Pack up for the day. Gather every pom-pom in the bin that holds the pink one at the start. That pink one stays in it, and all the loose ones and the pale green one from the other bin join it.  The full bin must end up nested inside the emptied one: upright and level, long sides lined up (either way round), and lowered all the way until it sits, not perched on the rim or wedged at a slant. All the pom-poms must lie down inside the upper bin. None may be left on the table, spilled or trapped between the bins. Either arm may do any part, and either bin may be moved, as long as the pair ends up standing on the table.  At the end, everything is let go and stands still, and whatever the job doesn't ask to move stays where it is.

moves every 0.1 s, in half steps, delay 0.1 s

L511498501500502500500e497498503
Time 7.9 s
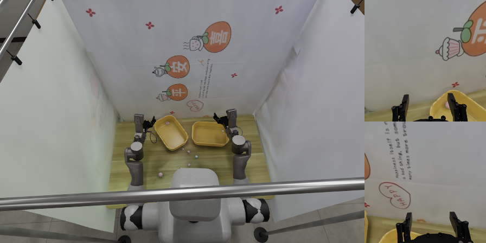C558 R554765430477528593597503523070e575790301 L444765424511527596599501489071e434789292

L540490503500508500500e488496508
L576482502503518500500e476490518
L609478498501526502500e466486525
L633488488498532504500e458480531
L648502475495536507500e451474535
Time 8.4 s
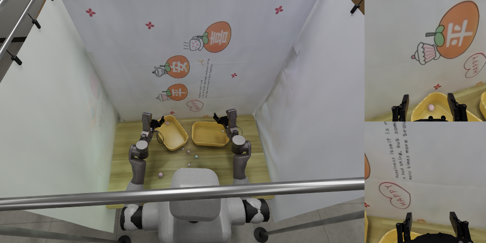C558 R554765430477528593597503523070e575790301 L465762423527527592596500472071e428786296

L649528458489536509500e446468536
L637552441482536513500e444462536
L618578429478534517500e442458534
L589596420475530520500e444456530
L561610412472524522500e449456523
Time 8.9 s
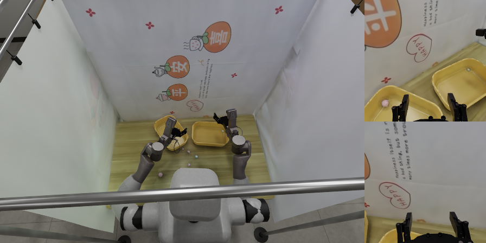C558 R554765430477528593597503523070e575790301 L499781405550549571582501442071e414777304

L533612413470520523500e455456521
L511606419472516522500e459460517
L493590432476510521500e467466510
L487568445482506516500e477474507
L491538468489504509500e484484503
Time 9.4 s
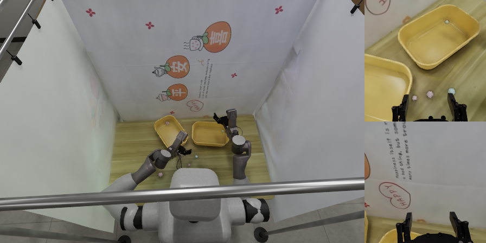C558 R554765430477528593597503523070e575790301 L501804387547571553575499434071e406769307

L495514488e494492502
hold
hold
hold
hold
L505522506501500502460
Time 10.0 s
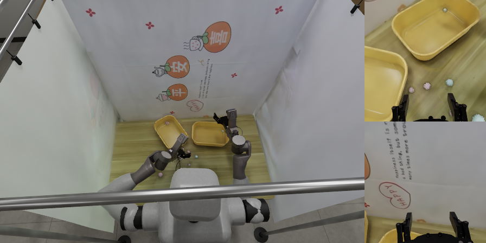C558 R554765430477528593597503523070e575790301 L500805386546572552575500434071e405768308

L511542512501500502460
L516554512499500498470
L516552515499500498488
L513550512e510500515
L513544512e512500514
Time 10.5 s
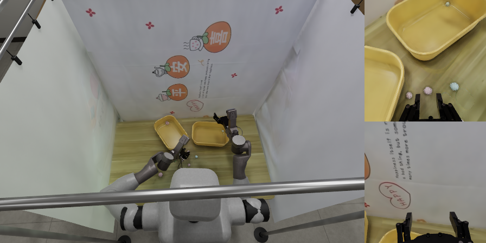C558 R554765430477528593597503523070e575790301 L504817390546572552575500434028e407769309

L511538512
L509534511
L507524508
L507518505
L505510503500500500478
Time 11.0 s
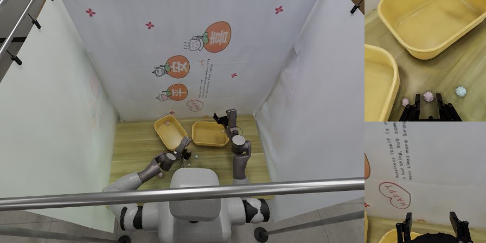C558 R554765430477528593597503523070e575790301 L505825392546572552575500434023e410770311

L504506502500500500478
L503500503500500500488
hold
L501484502
L501470502
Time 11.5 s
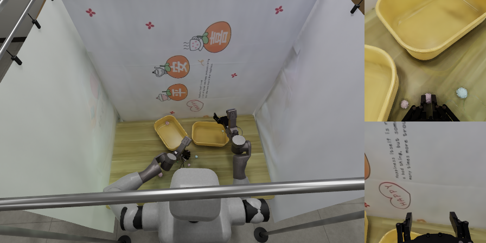C558 R554765430477528593597503523070e575790301 L506825392546573551575500434009e410770312

L503428503
L500398503
L502424506
L502472506
hold
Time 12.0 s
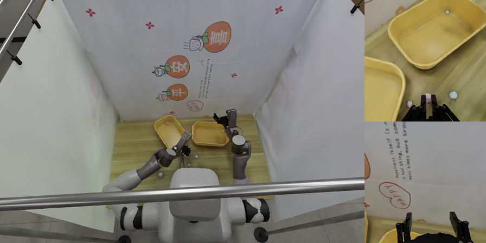C558 R554765430477528593597503523070e575790301 L506810392546572552575500434009e409767314

hold
L478476527498500501500
L458452552495498504500
L445456571498494507500
L450478565497494505500e486452536
L454508556494494505500e485452532
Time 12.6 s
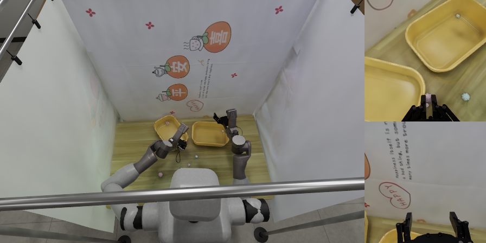C558 R554765430477528593597503523070e575790301 L497804404543576549577499436009e408762319

L451522559498494507500
L458538550495494507500
L462546544494494505500
L469550540494496505500e508480522
L468554539494496505500e510480523
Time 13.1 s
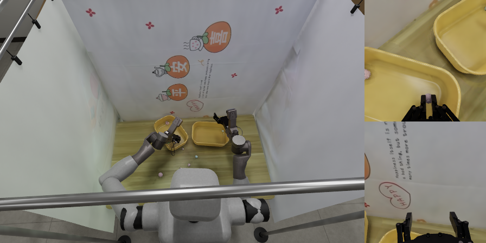C558 R554765430477528593597503523070e575790301 L487815415537580547579499439009e409757325

L471548533497496505500
L477544528497496505500
L491524514497498503519
L497502505500500500519
L503472500502500499513
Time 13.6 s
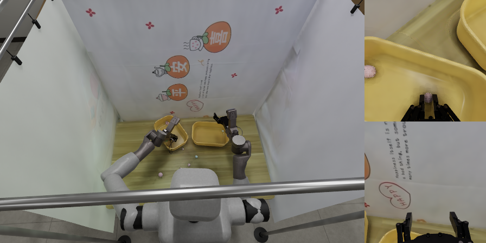C558 R554765430477528593597503523070e575790301 L483821419534582546580500441025e410754328

L503452497
L521422484e487476506
L533402468e488474508
L550402454
L558412444
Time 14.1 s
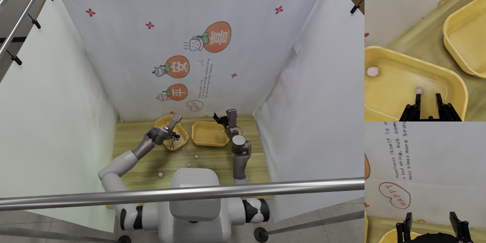C558 R554765430477528593597503523070e575790301 L490802412533582546581500442027e408751328

L542450463
L518482490e498486507
Le494484505
L497500503
hold
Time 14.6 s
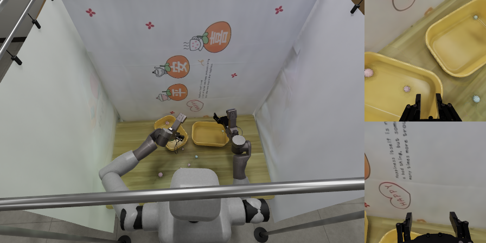C558 R554765430477528593597503523070e575790301 L493798408534582546580500441027e409752328

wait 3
L546540449500512503500e507518496
L633602342501536502500e522552483
L615586358499532498500e518544484
L592560365495528494500e512534484
L542522439502514496500e505516490
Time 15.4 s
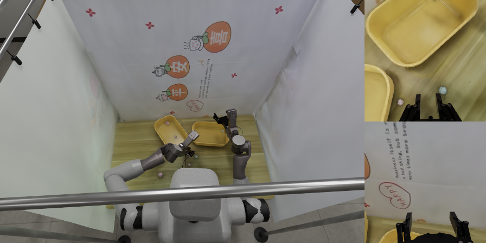C558 R554765430477528593597503523070e575790301 L513811386543580542568502427027e412758327

L523516456496508498500
hold
hold
hold
hold
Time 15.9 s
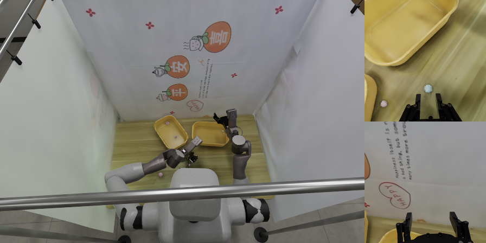C558 R554765430477528593597503523070e575790301 L516813381545581539566500425027e413760326

L504516502
L508532506
L508538506
L507534505
L507534505e511496512
L508536506e512496511
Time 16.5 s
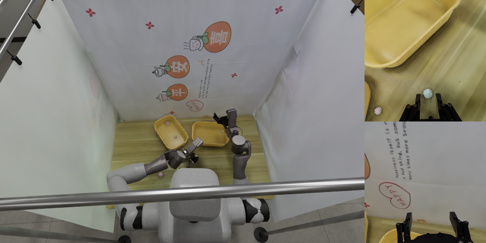C558 R554765430477528593597503523070e575790301 L518822382545581539566499425027e415761326

L504526507
L502518506
L503512503501500502479
L501510502500500503479
L501504502500500500488
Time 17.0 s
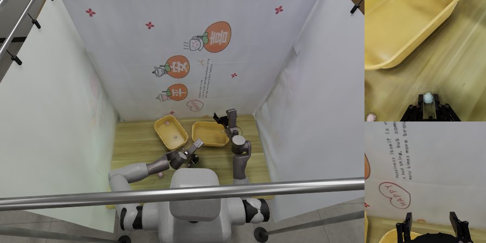C558 R554765430477528593597503523070e575790301 L519825383544581539566500425010e416761327

hold
L498486501
L498472501
L482438521
L460414540
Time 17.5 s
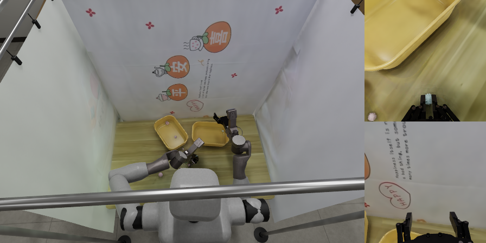C558 R554765430477528593597503523070e575790301 L517818384544581537565499424010e415759328

L469438538
L490476516
hold
hold
hold
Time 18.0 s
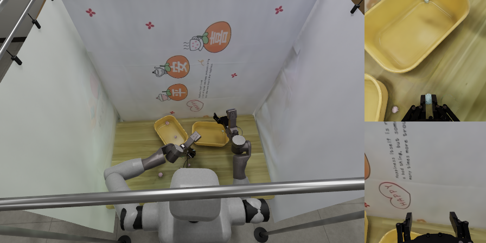C558 R554765430477528593597503523070e575790301 L514812388545581539566500425010e412754329

hold
L480478528500496500490
L459456557502494499490
L450452573506490498491
L453466565506488498491
L456484559506490498491e484468506
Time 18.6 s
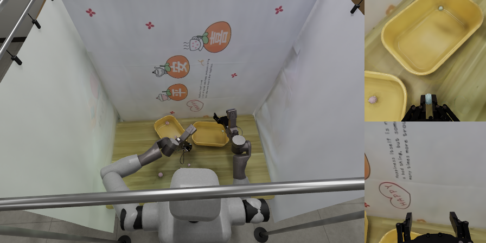C558 R554765430477528593597503523070e575790301 L506805398544580542569500428010e409750329

L456492562506490498491e486468505
L450506562504488499491
L456516559503488497491
L458532552503490497491
L463542548504490499491
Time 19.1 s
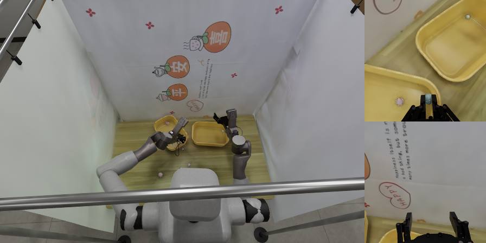C558 R554765430477528593597503523070e575790301 L497807413543576549575500434010e407747329

L466556537502490499491
L474562531502490499491
L480560523502492499491
L488556513500494497491
L492532507500496500518
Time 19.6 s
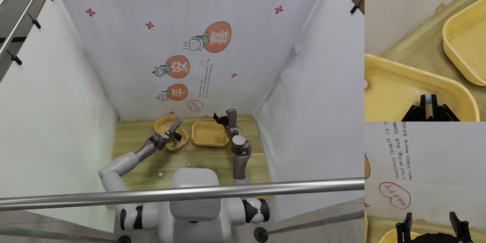C558 R554765430477528593597503523070e575790301 L490821420540574554580500441012e409750329

L497510500498500501518
L502474499500500500514
L502450499
L510424472
L518412445
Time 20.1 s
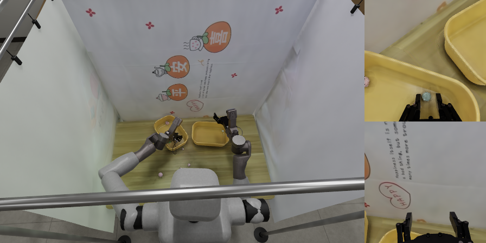C558 R554765430477528593597503523070e575790301 L491812416538575553581500441027e407750327

L528416423
L530428416
L519462446
L508488482
hold
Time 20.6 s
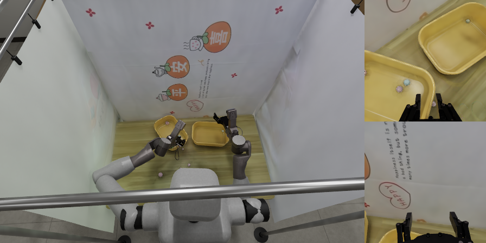C558 R554765430477528593597503523070e575790301 L495800403539575554580500441027e403749324

hold
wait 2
L518526460495512507500e503502500
L552582365480540520500e508508503
L566618286470562529500e514512507
L547596310476552524500e514512507
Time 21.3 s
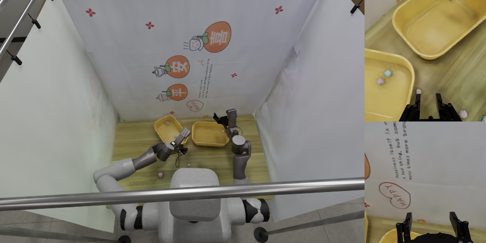C558 R554765430477528593597503523070e575790301 L503814379540585534563501423027e403750325

L519542412488522511500e508506503
L505508482
hold
hold
hold
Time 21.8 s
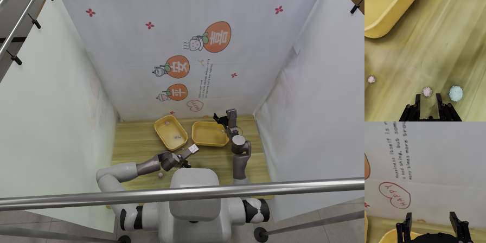C558 R554765430477528593597503523070e575790301 L505820368539588525556499417027e405751325

L504518505
L507534508
L504534502
L503522500e505490512
L503512500500502500479e503484513
L500506503503502500479
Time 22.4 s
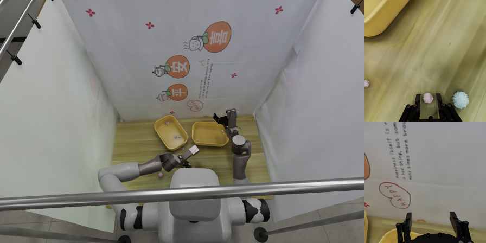C558 R554765430477528593597503523070e575790301 L506826369539589525555499417019e406751326

L500502503503500500488
hold
L502486499
L503472497e496476511
L490438525e488452516
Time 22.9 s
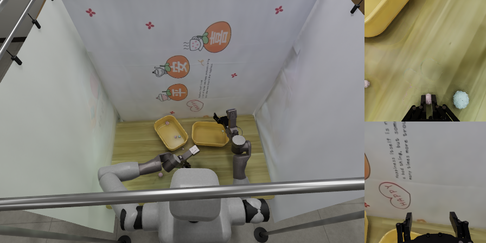C558 R554765430477528593597503523070e575790301 L506822369539589525555499417009e406748328

L472414551
L477440544
L493478519
hold
hold
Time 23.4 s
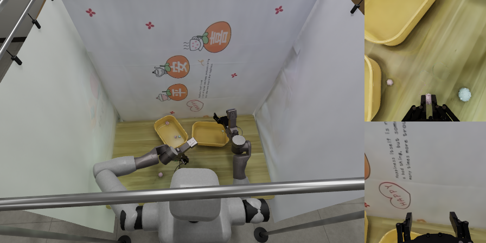C558 R554765430477528593597503523070e575790301 L503812375539588526555500417009e403740329

L484476527500496500500
L467452553500492500500
L461446568503488500500
L466456561503488500500e494450508
L468470557500488500500e496452511
L460478564501486502500
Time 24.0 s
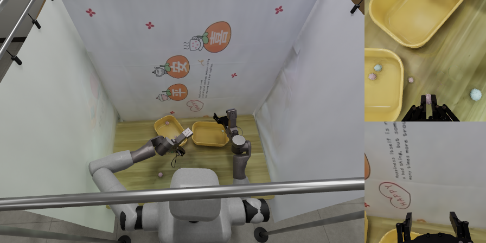C558 R554765430477528593597503523070e575790301 L495802389537588529563499422009e402734330

L462498563501484502500
L465512560501484502500
L468526555500486500500e508488509
L470538548500486500500e509490511
L468544546501486502500
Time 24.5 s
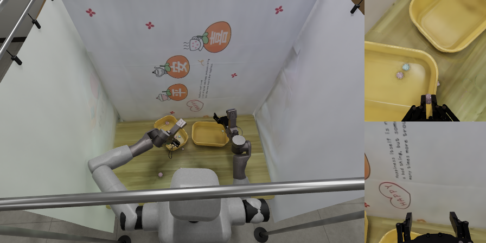C558 R554765430477528593597503523070e575790301 L486808403532588534573500432009e404732332

L473548542500488500500
L476554537498486501500
L476556537498486501500
L482552529499490498500
L481548527500492500500
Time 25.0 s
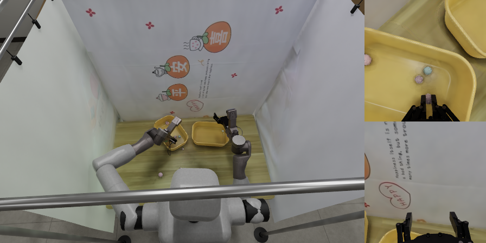C558 R554765430477528593597503523070e575790301 L480820413528588537580500440009e407735334

L491526514500496500519
L497506503500498500519
L502474499500500500513
L503452495
L507420478
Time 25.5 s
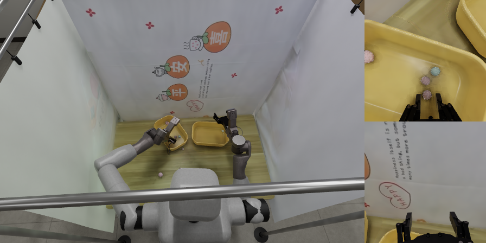C558 R554765430477528593597503523070e575790301 L480818413528589537580500441027e406734334

L512404455
L520404438
L522412428
L516450454
L506482489e495484497
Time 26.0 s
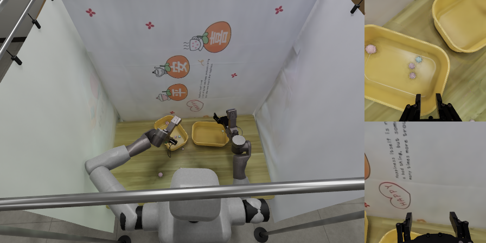C558 R554765430477528593597503523070e575790301 L483798399528588537580500440027e400728330

Le498488501
hold
hold
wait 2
L510514481498502501500e501500502
L532552430497506505500e508506506
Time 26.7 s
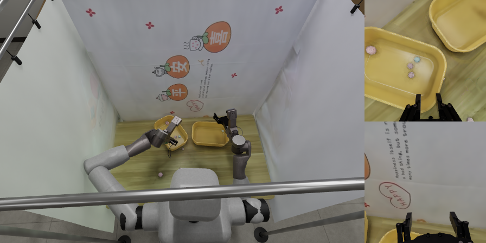C558 R554765430477528593597503523070e575790301 L483799398528589537580500441027e401727330

L549590367492512509500e513510512
L549608319484516512500e517514514
L528592322481512511500e517514514
L510558372485508507500e512510508
L504524444495504504500e505504503
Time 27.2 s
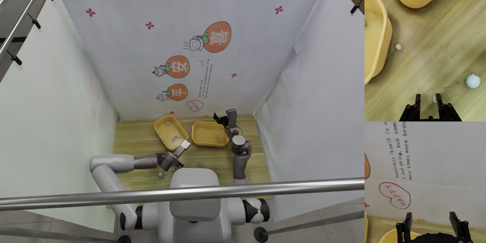C558 R554765430477528593597503523070e575790301 L492819362523594526575500434027e403729332

L501506489
hold
hold
hold
L503520500
L504536502498502501500
